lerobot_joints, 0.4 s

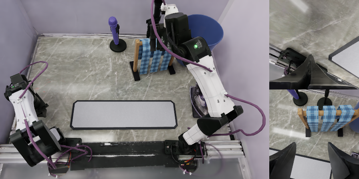R joints 31 88 113 -58 14 9, 353 -134 387, 83 22 -51, 25 -97 -1, 66. L joints 33 61 44 -65 -2 -11, 125 388 92, 11 11 -99, 70 -72 0, 0. Camera -217 -6 980, 49 -4 -87, 1 -100 6
{"right_j1.pos": 31.5, "right_j2.pos": 88.3, "right_j3.pos": 112.9, "right_j4.pos": -57.6, "right_j5.pos": 13.7, "right_j6.pos": 9.4, "right_grip.pos": 75, "left_j1.pos": 33.3, "left_j2.pos": 61.2, "left_j3.pos": 44.4, "left_j4.pos": -64.7, "left_j5.pos": -2.1, "left_j6.pos": -10.7, "left_grip.pos": 0}

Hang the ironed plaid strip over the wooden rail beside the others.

{"right_j1.pos": 32.6, "right_j2.pos": 86.9, "right_j3.pos": 109.5, "right_j4.pos": -60.1, "right_j5.pos": 14.5, "right_j6.pos": 10.6, "right_grip.pos": 75, "left_j1.pos": 33.3, "left_j2.pos": 61.2, "left_j3.pos": 44.4, "left_j4.pos": -64.7, "left_j5.pos": -2.1, "left_j6.pos": -10.7, "left_grip.pos": 0}
